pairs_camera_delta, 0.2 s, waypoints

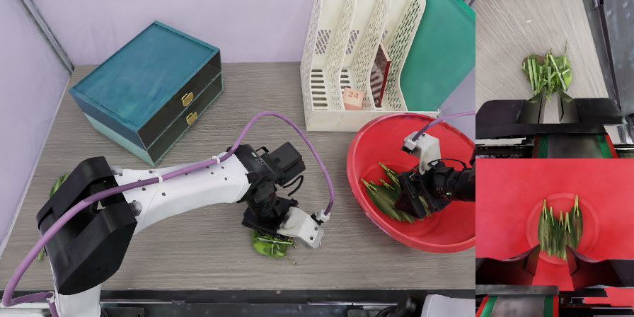R 391 89 684, -31 5 95, 82 -48 29, 60. L 65 156 674, 36 65 66, -51 74 -45, 20. Camera 707, -2 -50 -86

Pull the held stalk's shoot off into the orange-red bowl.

R: position x=-3 y=-29 z=-42 rotation rx=+2.3 ry=-1.1 rz=+0.0 grip=+1 | L: position x=-32 y=-13 z=-26 rotation rx=+0.5 ry=-3.3 rz=-6.2 grip=+1
